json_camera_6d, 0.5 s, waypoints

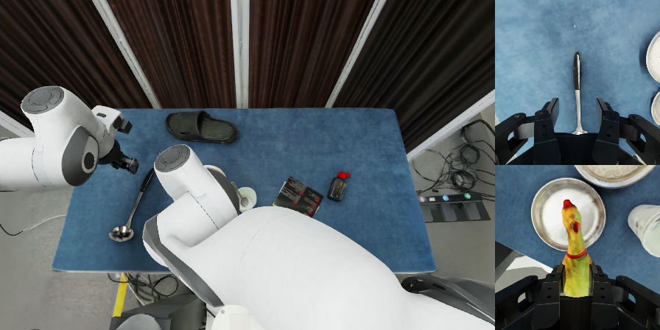R -95 172 753, 13 57 81, 85 -49 21, 26. L -352 6 767, 0 36 93, 95 29 -11, 45. Camera 893, 0 -37 -93
{"right": {"position": [-0.095, 0.172, 0.753], "rotation": [-0.514, -0.665, 0.542, 0.849, -0.487, 0.207], "gripper": 0.026}, "left": {"position": [-0.352, 0.006, 0.767], "rotation": [0.313, -0.884, 0.347, 0.950, 0.292, -0.114], "gripper": 0.045}}

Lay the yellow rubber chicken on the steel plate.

{"right": {"position": [-0.123, 0.187, 0.813], "rotation": [-0.687, -0.543, 0.482, 0.704, -0.660, 0.260], "gripper": 0.000}, "left": {"position": [-0.352, 0.006, 0.767], "rotation": [0.314, -0.884, 0.347, 0.949, 0.292, -0.114], "gripper": 0.045}}
